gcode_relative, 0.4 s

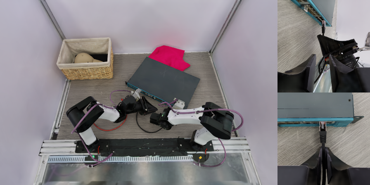R 183 -197 36, 67 -46 -58, -54 -84 5, 4. L 204 -70 86, 35 -88 -33, -2 -36 93, 25. Camera -174 6 951, 50 2 -87, -1 -100 -3

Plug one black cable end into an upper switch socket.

T1 G91 G1 X2.0 Y1.5 Z-1.6 A1.1 B0.0 C-1.2 S0.0
T2 G91 G1 X0.0 Y0.0 Z0.0 A0.0 B0.0 C0.0 S25.6
